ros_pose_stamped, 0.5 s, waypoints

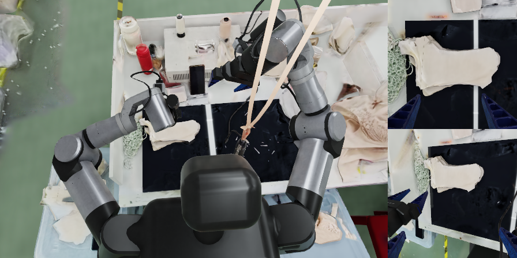R 462 -100 421, 17 47 -86, 3 -88 -48, 103. L 455 115 247, 41 0 -91, 0 -100 1, 70. Camera -27 24 1214, 40 -2 -92, -8 -100 -2
right_pose: {position: {x: 0.4621, y: -0.1005, z: 0.4209}, orientation: {x: -0.966, y: 0.004, z: -0.085, w: 0.246}}
right_gripper: {position: 0.1034}
left_pose: {position: {x: 0.4546, y: 0.1145, z: 0.2473}, orientation: {x: 0.978, y: 0.003, z: 0.211, w: 0.003}}
left_gripper: {position: 0.0702}

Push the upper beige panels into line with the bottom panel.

finished: true
